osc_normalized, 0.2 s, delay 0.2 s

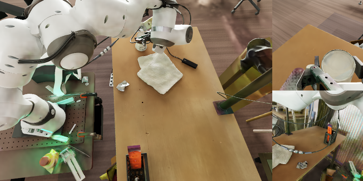R 506 437 182, -56 61 -56, 76 65 -5, 60. Camera 448 -244 825, 2 45 -89, 100 -6 -1

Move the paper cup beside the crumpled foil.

[0.002, 0.002, -0.028, 0.000, 0.000, 0.000, -0.38]
